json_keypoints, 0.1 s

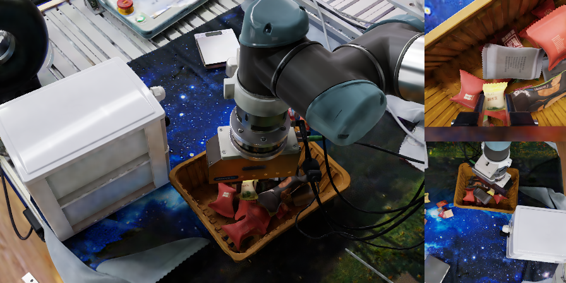R 392 85 50, 0 -1 -100, -58 -81 0, 26. Camera 123 411 724, 46 -40 -79, -65 -76 1
{"arm": {"points": [391.5, 86.3, 169.7, 405.3, 103.8, 49.6, 378.6, 66.7, 49.8]}}

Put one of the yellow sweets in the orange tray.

{"arm": {"points": [392.1, 85.6, 168.8, 409.1, 107.8, 48.6, 375.7, 61.4, 48.9]}}
